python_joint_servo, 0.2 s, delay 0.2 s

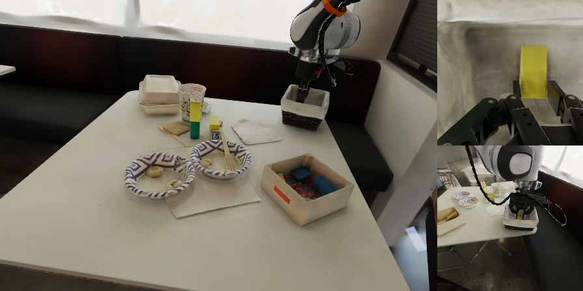R joints -42 48 -1 -90 1 139 -53, 514 -469 36, 0 0 -100, -17 99 0, 36. Camera 312 409 397, 43 -73 -53, -84 -54 6
arm.servo_j([-0.725, 0.843, -0.016, -1.569, 0.015, 2.421, -0.924])
arm.gripper.move(0.036)

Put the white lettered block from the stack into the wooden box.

arm.servo_j([-0.725, 0.713, -0.014, -1.602, 0.016, 2.302, -0.926])
arm.gripper.move(0.041)
